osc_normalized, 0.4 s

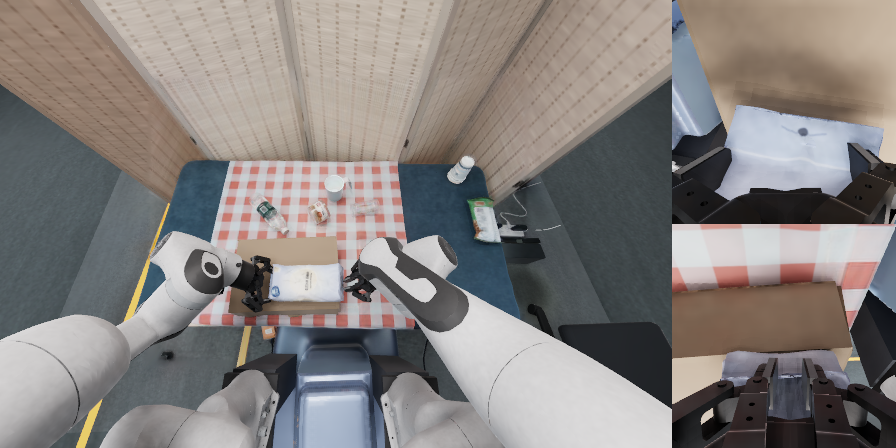R 322 -55 152, -9 60 -80, -100 -3 9, 20. L 312 178 143, -13 -54 -83, 98 4 -18, 85. Camera 207 -21 873, 40 1 -91, 1 -100 -1

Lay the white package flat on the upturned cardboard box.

[-0.006, -0.165, 0.008, -0.026, -0.019, -0.068, 0.54, 0.018, 0.116, 0.011, 0.015, -0.010, -0.002, -1.00]
